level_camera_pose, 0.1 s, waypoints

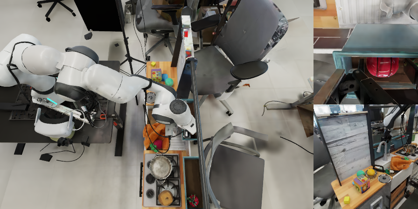R 186 947 250, 29 96 -3, 1 3 100, 66. Camera 1096, 0 92 40, 100 0 0
R547737313529596497501503600066

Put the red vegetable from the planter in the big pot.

R548739311528596495501504600025
